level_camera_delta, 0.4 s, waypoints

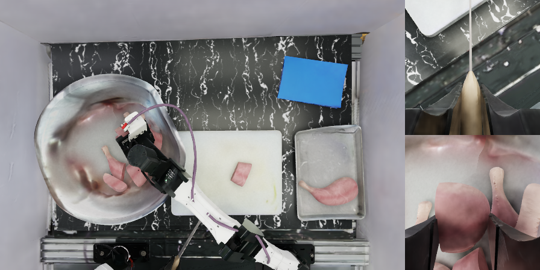R -254 777 -16, -69 46 56, 72 39 57, 54. L -92 748 -428, 41 64 65, 84 1 -54, 20. Camera 852, -1 100 -2, 100 1 0

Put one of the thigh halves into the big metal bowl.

R495500500503497502460 L500500500500500499480
